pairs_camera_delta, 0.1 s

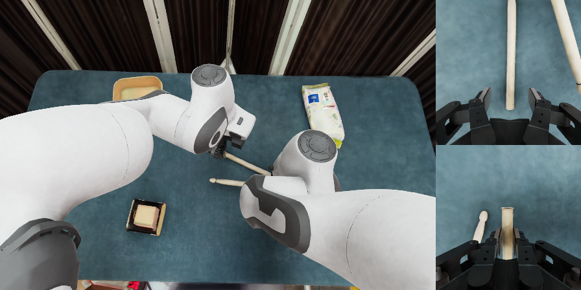R 169 121 779, -2 37 93, -12 92 -37, 16. L 25 4 817, 13 43 89, -44 83 -34, 52. Camera 837, 1 -37 -93

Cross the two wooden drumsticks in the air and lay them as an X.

R: position x=+0 y=-1 z=+2 rotation rx=-0.1 ry=+0.0 rz=+0.1 grip=-16 | L: position x=-2 y=+5 z=+9 rotation rx=-0.1 ry=-0.1 rz=+0.1
